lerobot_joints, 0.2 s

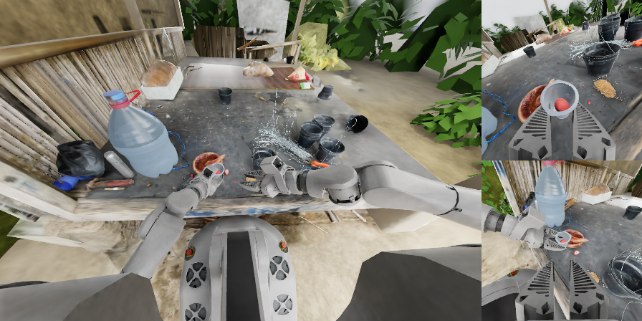R joints -82 -81 5 -153 65 -35 -9, 351 -36 213, 47 61 -64, 81 -58 4, 41. L joints 80 18 18 -141 19 52 -13, 455 97 117, 77 -25 -59, -48 -83 -28, 56. Base. Head -5 50. Camera 45 19 699, 64 -7 -76, -7 -100 3
{"right_j1.pos": -81.9, "right_j2.pos": -80.7, "right_j3.pos": 5.2, "right_j4.pos": -153.2, "right_j5.pos": 65.4, "right_j6.pos": -34.9, "right_j7.pos": -8.7, "right_grip.pos": 34, "left_j1.pos": 80.1, "left_j2.pos": 18.5, "left_j3.pos": 17.7, "left_j4.pos": -140.7, "left_j5.pos": 18.5, "left_j6.pos": 51.8, "left_j7.pos": -12.9, "left_grip.pos": 47, "forward.pos": 0.0, "left.pos": 0.0, "turn_left.pos": 0.0, "pan.pos": -4.6, "tilt.pos": 49.7}

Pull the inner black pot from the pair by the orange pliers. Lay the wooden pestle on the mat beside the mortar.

{"right_j1.pos": -102.5, "right_j2.pos": -69.9, "right_j3.pos": 25.8, "right_j4.pos": -152.2, "right_j5.pos": 53.9, "right_j6.pos": -36.7, "right_j7.pos": 4.7, "right_grip.pos": 35, "left_j1.pos": 71.2, "left_j2.pos": 14.8, "left_j3.pos": 18.2, "left_j4.pos": -137.0, "left_j5.pos": 16.3, "left_j6.pos": 57.7, "left_j7.pos": -15.9, "left_grip.pos": 46, "forward.pos": 0.0, "left.pos": 0.0, "turn_left.pos": 0.0, "pan.pos": -4.6, "tilt.pos": 49.6}
